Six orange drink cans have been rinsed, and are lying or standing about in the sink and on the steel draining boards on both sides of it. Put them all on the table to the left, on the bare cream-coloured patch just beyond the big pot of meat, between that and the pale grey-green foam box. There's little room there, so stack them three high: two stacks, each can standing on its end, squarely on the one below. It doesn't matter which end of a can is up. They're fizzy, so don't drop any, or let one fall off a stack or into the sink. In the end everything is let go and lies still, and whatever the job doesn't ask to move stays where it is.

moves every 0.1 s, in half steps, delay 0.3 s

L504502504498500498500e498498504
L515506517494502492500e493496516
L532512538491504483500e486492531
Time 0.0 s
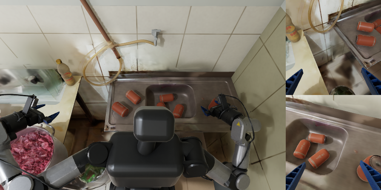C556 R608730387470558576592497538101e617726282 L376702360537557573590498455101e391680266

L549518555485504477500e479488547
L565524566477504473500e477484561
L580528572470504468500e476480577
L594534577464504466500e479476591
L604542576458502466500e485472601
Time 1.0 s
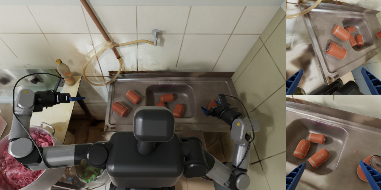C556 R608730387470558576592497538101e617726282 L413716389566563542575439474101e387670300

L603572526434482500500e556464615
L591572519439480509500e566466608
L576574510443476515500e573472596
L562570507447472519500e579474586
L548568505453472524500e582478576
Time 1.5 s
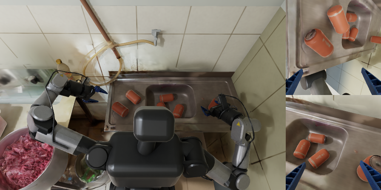C556 R608730387470558576592497538101e617726282 L438733397567573514570432522101e395663327

L534562504460472528500e583482565
L524554505468472528500e579486552
L516544505477474527500e574488542
L508536504481478525500e564492531
L504526504487482521500e553496525
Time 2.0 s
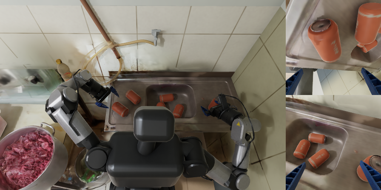C556 R608730387470558576592497538101e617726282 L453751399549587494567467567101e416657348

L502518506493488516500e539498516
L500510504495494510500e524498509
L500504502e510502505
hold
hold
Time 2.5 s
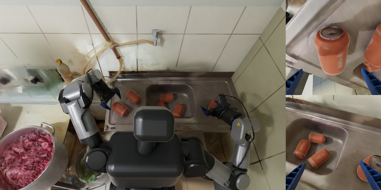C556 R608730387470558576592497538101e617726282 L454757400535593490560486579101e428656354

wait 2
L508526498e502512508
L528580498e511538527
L545622486e518562539
L541606478e516556531
L521552485e507528514
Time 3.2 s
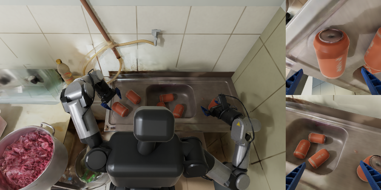C556 R608730387470558576592497538101e617726282 L456764401535593491560485579101e430658356

L506512496
hold
hold
hold
L502500500500500498460
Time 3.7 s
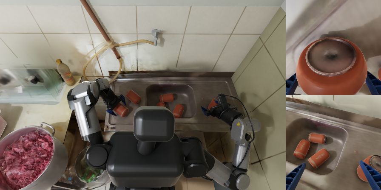C556 R608730387470558576592497538101e617726282 L461777398535593490560487579101e432666360

L502500500500500498460
L500500500500498500463
L498498502500498500478
L498498500500500500478
L498498500500500500478
L500480500
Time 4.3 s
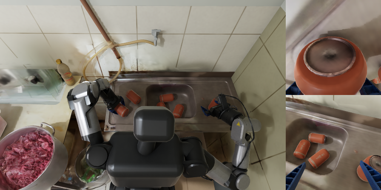C556 R608730387470558576592497538101e617726282 L462777398535593490560486579073e432666360

L500462498
L499428488
L497406474
L501436484e478454465
L502476498e483488485
L504498500
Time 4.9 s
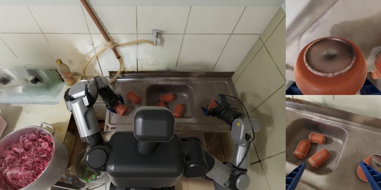C556 R608730387470558576592497538101e617726282 L461765395535593489559487580073e430659357

hold
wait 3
L493494510504498500490e496494496
L474480535516494503490e491482483
L446456565534490506490e482464465
L421430590548484507490e471450446
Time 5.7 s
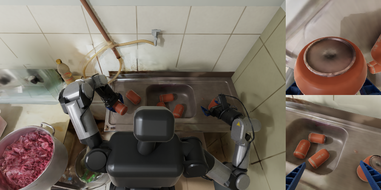C556 R608730387470558576592497538101e617726282 L461762395535593490559486579073e427653351

L396406603558478507490e464446430
L376386604564474509490e456450418
L363374591563470511490e451458407
L358372573564468509490e447470403
L359382549560468509490e445484405
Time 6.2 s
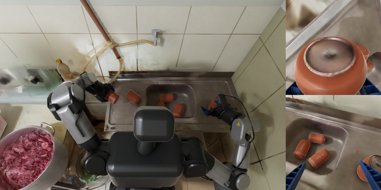C556 R608730387470558576592497538101e617726282 L442747414529591529551460576073e421646341

L368402525552466507490e445500411
L385424510544468504490e450512423
L406446499534472504490e455518438
L428464494526478503490e464520454
L450478495518484503490e472520466
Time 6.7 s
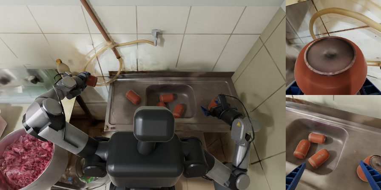C556 R608730387470558576592497538101e617726282 L404718428503562578534426558073e407641318

L472488497510490499490e483514481
L490492499504496498490e492506492
L498494502
L498494502
L498494502
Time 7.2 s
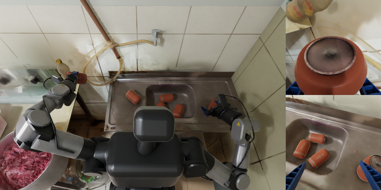C556 R608730387470558576592497538101e617726282 L393714427492552585529419552073e400645310

L498494502
L498494502
L498494502
L498496502
hold
L488494503502498502490e498502498
L458484506508492506490e490510495
L415474509514482509490e478522491
L372472505517472513490e471536488
L338474497519462517490e465546488
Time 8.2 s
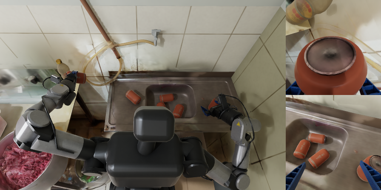C556 R608730387470558576592497538101e617726282 L389712428489549586529419550073e399647309

L315488480515456521490e460558492
L302510459509450521490e458570496
L299538439501446520490e460578502
L314568422489444519490e465584512
L337596407477444519490e473588525
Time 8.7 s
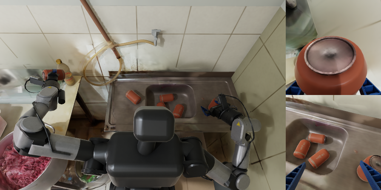C556 R608730387470558576592497538101e617726282 L346707424452532581527417549073e391659307

L371618403467448516490e480590535
L405630401457452514490e490590544
L443630409451456509490e501584552
L474616421448462507490e511576559
L502598434446470505490e517568559
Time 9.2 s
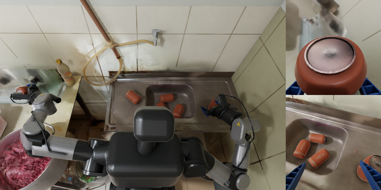C556 R608730387470558576592497538101e617726282 L306732399415534539510437577073e385680313

L519578445448476505490e523558557
L530558456452480503490e527546556
L534538468458484504490e527536550
L533522482466490504490e526528541
L527512487474494503490e520520529
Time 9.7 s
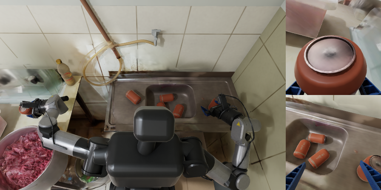C556 R608730387470558576592497538101e617726282 L305754382408538499490477597073e388696326

L516506495484496501490e513512519
L504502498494498502490e506506508
hold
hold
hold
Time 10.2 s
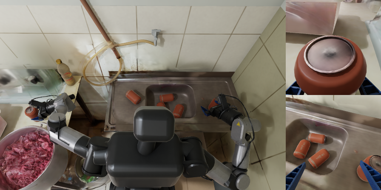C556 R608730387470558576592497538101e617726282 L312759378408534483482500598073e393702334

hold
L500504500
L500508500
L500510498
L498512498
L498512498
L500512498
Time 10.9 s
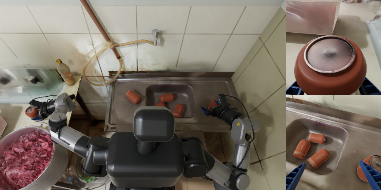C556 R608730387470558576592497538101e617726282 L312760378407534483482500598073e393703335

L500510498
L498510498
L498508498
L500506498
L500506498
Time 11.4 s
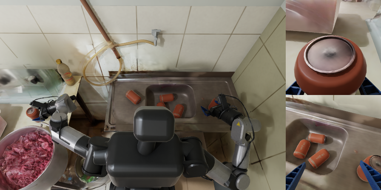C556 R608730387470558576592497538101e617726282 L312762378407534483482500598073e394704335

L498506498
L498508498
L498506498
L500508500
L500506500
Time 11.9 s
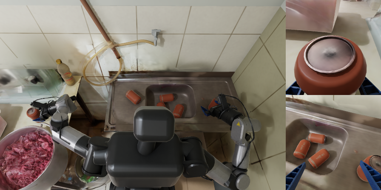C556 R608730387470558576592497538101e617726282 L312763378407534483482500598073e395705336

L500506498
L498506498
L498508498
L500510498
L502510498
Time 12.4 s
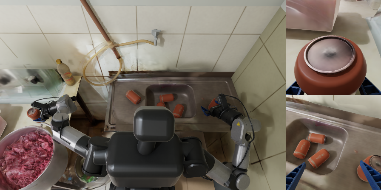C556 R608730387470558576592497538101e617726282 L312764378407534483482500598073e395706336

L502512498
L500500500500500500490
hold
hold
hold
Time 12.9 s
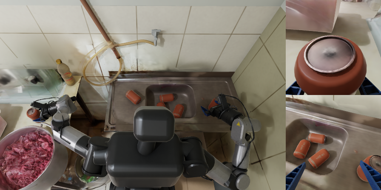C556 R608730387470558576592497538101e617726282 L311764378407533483482499598073e395707336

L500502500500500500529
L500502500500500500529
L500502500500500500523
L502502500500500500505
hold
hold
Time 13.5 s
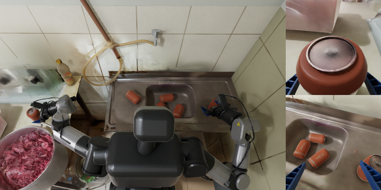C556 R608730387470558576592497538101e617726282 L311764378407533483482499598099e395706336

hold
L528474505
L553444511
L561428515
L561428515
L561428515
L561426515
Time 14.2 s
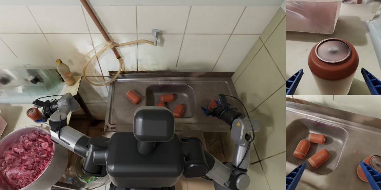C556 R608730387470558576592497538101e617726282 L320756379407532482481500598101e393701335

L536456510
L510486505
hold
hold
hold
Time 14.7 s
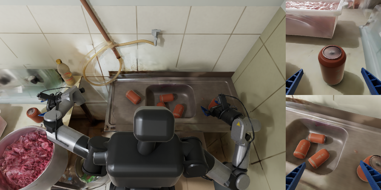C556 R608730387470558576592497538101e617726282 L331743382407533483482499598101e392693334

hold
L512508509498500494500e504500504
L546532539497504478500e515510523
L600562581496510458500e533520548
L660584619495518438500e556524571
L721588644492528423500e578524586
L778576651491540413500e599518593
L683538594497526446500e565508556
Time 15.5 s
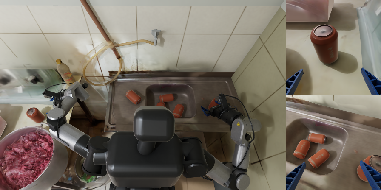C556 R608730387470558576592497538101e617726282 L349755395419557486489509599101e398696342

L708518583497532446500e573500552
L794512584490548423500e605496562
L733502569497538444500e582496546
L714480542499536450500e578490534
L769468524493550436500e596488535
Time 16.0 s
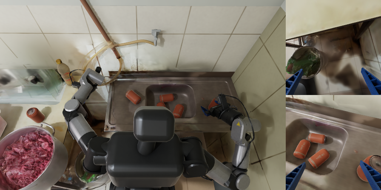C556 R608730387470558576592497538101e617726282 L413767422468595499532512594101e417698358

L709470521498536454500e577488526
L660466503500528464500e561488515
L661464491498530462500e559490511
L645464492500526468500e556488509
L554484497499510488500e526492503
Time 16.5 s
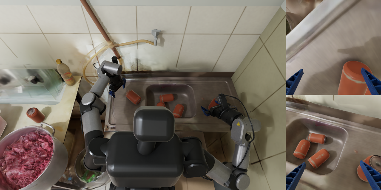C556 R608730387470558576592497538101e617726282 L462762427508600500561495579101e437696366

L508496500
hold
hold
hold
L514542501e508522498
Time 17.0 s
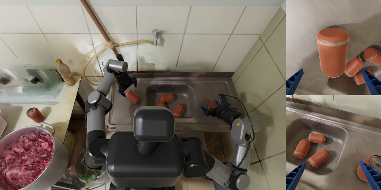C556 R608730387470558576592497538101e617726282 L480757426522597498568486572101e445697367

L534622498e526558495
L535650490e530570492
L513588485e516542495
L500522496
hold
hold
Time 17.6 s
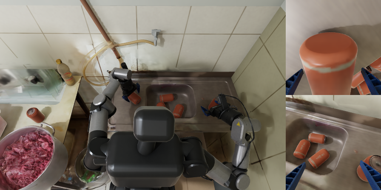C556 R608730387470558576592497538101e617726282 L485778426522597497568486572101e449703367

hold
hold
L500500500500500500460
L500500500500500500460
L500500500500500500463
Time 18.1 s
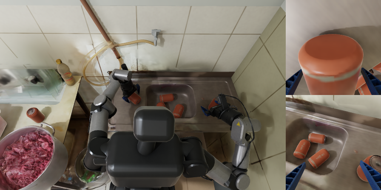C556 R608730387470558576592497538101e617726282 L485778426522597497568486572101e450704367

L500500500500500500481
L500500500500500500481
L500500500500500500481
L500482498
L500464496
